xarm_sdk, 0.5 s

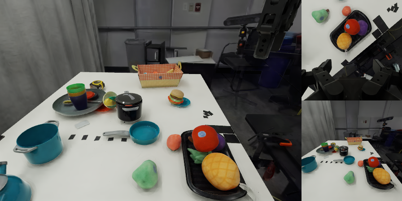R 337 4 356, 1 1 -100, -67 -74 -2, 82. Camera 547 338 427, 5 -87 -50, -100 -6 0
arm.set_servo_cartesian([337.1, 4.4, 355.6, -179.0, 0.1, -42.4])
arm.set_gripper_position(821)

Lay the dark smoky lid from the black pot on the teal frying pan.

arm.set_servo_cartesian([420.0, -62.2, 337.5, -179.2, 0.2, -41.8])
arm.set_gripper_position(357)
